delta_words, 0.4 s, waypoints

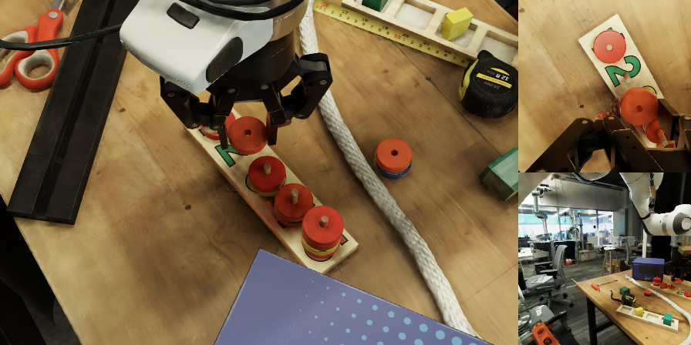R -9 494 303, 0 100 0, 99 1 11, 36. Camera 571, 0 88 47, 100 0 0

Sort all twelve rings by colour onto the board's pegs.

R right 35 up 15 near 42 cw 1 close 35
